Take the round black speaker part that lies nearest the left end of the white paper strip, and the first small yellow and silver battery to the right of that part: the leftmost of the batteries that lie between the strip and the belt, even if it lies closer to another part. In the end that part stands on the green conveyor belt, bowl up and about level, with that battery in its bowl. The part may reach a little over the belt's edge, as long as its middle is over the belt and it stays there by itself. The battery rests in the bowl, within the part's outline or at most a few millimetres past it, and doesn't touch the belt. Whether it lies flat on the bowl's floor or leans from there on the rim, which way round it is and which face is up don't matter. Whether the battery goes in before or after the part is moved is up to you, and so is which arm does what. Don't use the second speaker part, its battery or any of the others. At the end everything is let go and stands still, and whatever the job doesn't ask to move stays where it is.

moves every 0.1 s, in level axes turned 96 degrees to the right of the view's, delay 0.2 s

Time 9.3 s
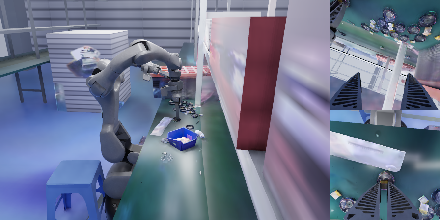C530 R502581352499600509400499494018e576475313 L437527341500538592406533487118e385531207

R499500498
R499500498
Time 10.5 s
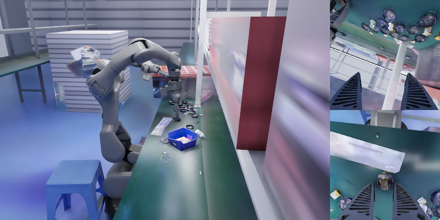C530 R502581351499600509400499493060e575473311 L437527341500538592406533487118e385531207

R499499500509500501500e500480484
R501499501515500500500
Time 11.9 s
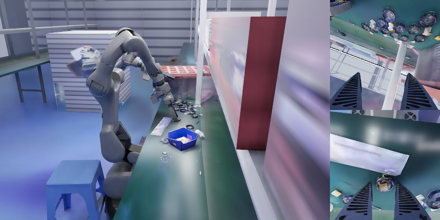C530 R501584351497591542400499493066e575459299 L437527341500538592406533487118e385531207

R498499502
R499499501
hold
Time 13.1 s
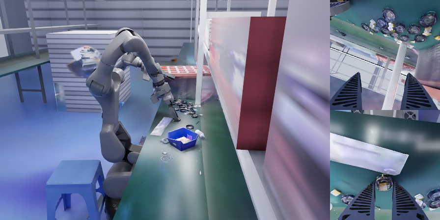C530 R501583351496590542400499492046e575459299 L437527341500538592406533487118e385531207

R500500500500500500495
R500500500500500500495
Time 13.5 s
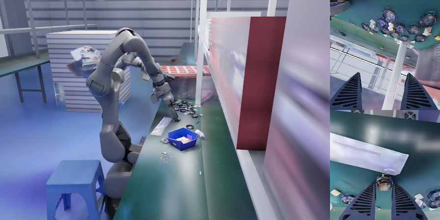C530 R501583351496590542400499492045e575459299 L437527341500538592406533487118e385531207

R501481521
R501480538
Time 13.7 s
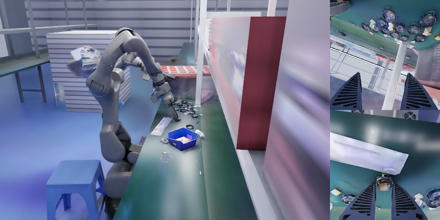C530 R501581352496590542400499492045e576459299 L437527341500538592406533487118e385531207

R502487553e509526525
R502495560e506535533
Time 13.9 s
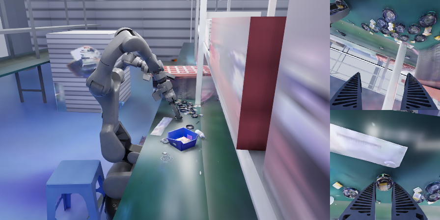C530 R501578357496590543400499492045e577460299 L437527341500538592406533487118e385531207

R502503561
R502505561
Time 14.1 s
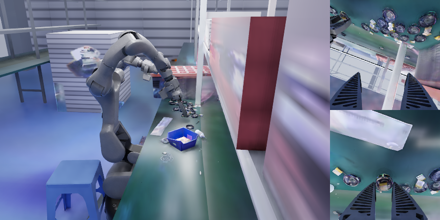C530 R501575369496590544400499492045e578465304 L437527341500538592406533487118e385531207

R503509554e491538528
R501512547e491540527
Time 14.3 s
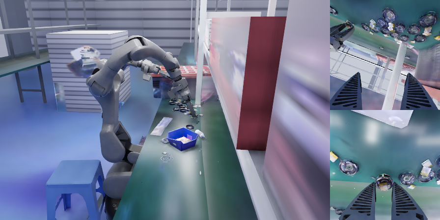C530 R501575382495590543400499492045e577472310 L437527341500538592406533487118e385531207

R501517530
R501518518
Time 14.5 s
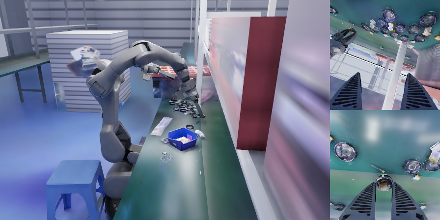C530 R502575393496590544400499492045e575478315 L437527341500538592406533487118e385531207

R499514508
R500511504
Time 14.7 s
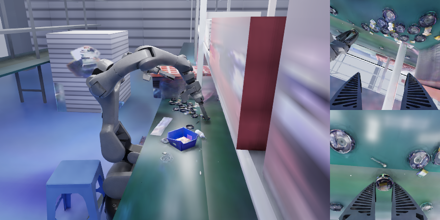C530 R502579399496590543400499493045e574484318 L437527341500538592406533487118e385531207

R500508501
R500507501
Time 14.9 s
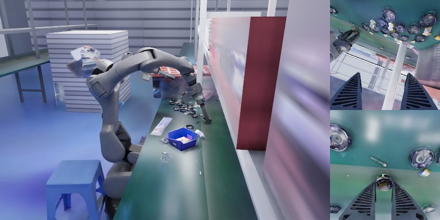C530 R502581400496590543400499493045e573486319 L437527341500538592406533487118e385531207

R500505500
R500504500
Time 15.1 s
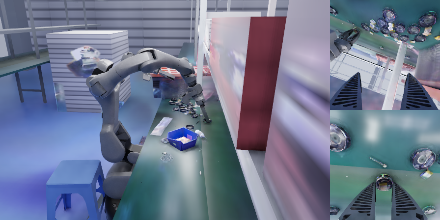C530 R502582400496590542400499492045e573486320 L437527341500538592406533487118e385531207

R500502500
hold
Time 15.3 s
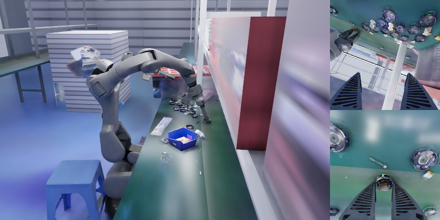C530 R502583400496590542400499493045e573487320 L437527341500538592406533487118e385531207

hold
hold
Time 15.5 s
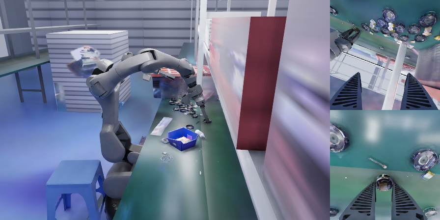C530 R502583400496590542400499492045e573487320 L437527341500538592406533487118e385531207

R500500500500500500522
R500500500500500500522
R500491499500500500514
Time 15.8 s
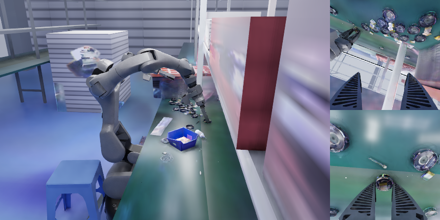C530 R502583400496590542400499492049e573487320 L437527341500538592406533487118e385531207

R500483497
R501469487
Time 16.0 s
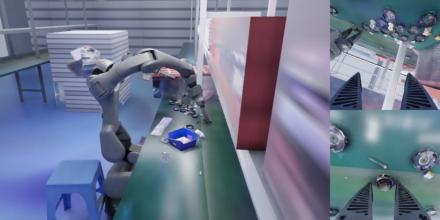C530 R502583400496590543400499492065e573486320 L437527341500538592406533487118e385531207

R502460478
R501467479e512485490
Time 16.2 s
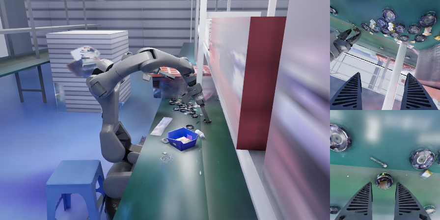C530 R502578399496590542400499493066e574483318 L437527341500538592406533487118e385531207

R501477484e510490493
R502490491
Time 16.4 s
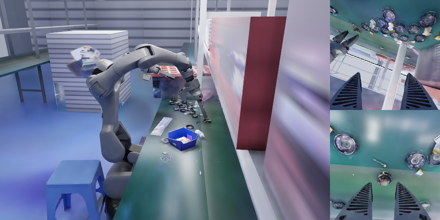C530 R502571394496590543400499492066e576480316 L437527341500538592406533487118e385531207

R501494496
R500497498
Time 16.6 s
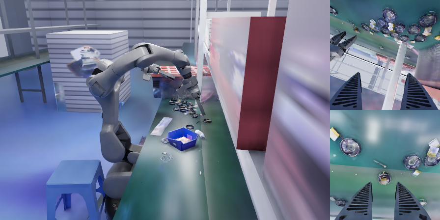C530 R503569392496590543400499492066e577479315 L437527341500538592406533487118e385531207

R500498499
R500498499
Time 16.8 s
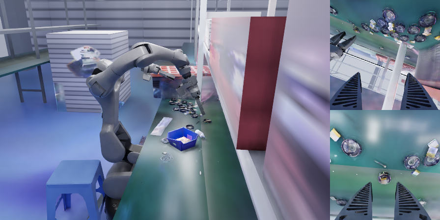C530 R503569392496590543400499492066e577479315 L437527341500538592406533487118e385531207

R500498499
R500498499
hold
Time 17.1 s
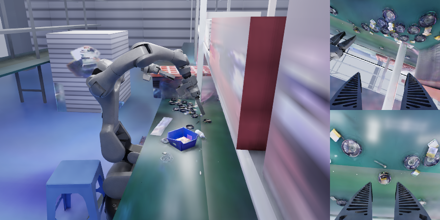C530 R503569392496590543400499492066e577479315 L437527341500538592406533487118e385531207

hold
hold
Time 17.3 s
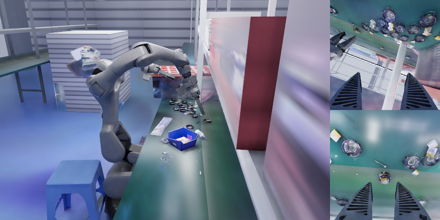C530 R503569392496590543400499492066e577479315 L437527341500538592406533487118e385531207

hold
hold
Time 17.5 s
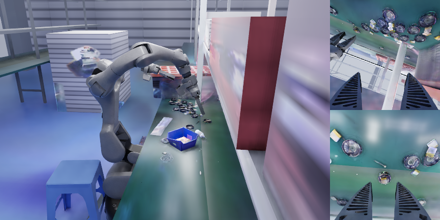C530 R503569392496590543400499492066e577479315 L437527341500538592406533487118e385531207

hold
hold
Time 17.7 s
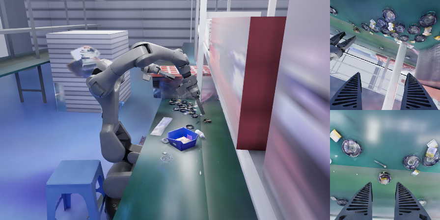C530 R503569392496590542400499492066e577479315 L437527341500538592406533487118e385531207

hold
hold
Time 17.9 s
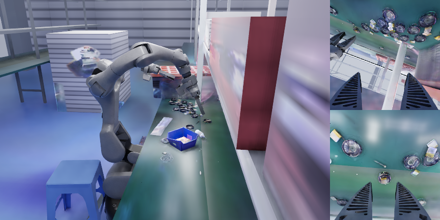C530 R503569392496590542400499492066e577479315 L437527341500538592406533487118e385531207

hold
hold
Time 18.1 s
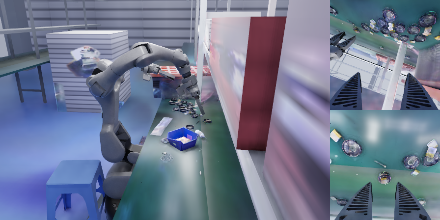C530 R503569392496590542400499492066e577479315 L437527341500538592406533487118e385531207

hold
hold
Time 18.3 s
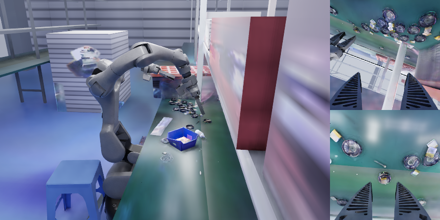C530 R503569392496590542400499492066e577479315 L437527341500538592406533487118e385531207

hold
hold
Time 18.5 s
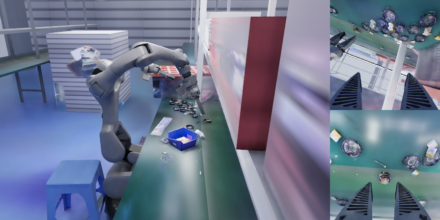C530 R503569392496590542400499492066e577479315 L437527341500538592406533487118e385531207

done
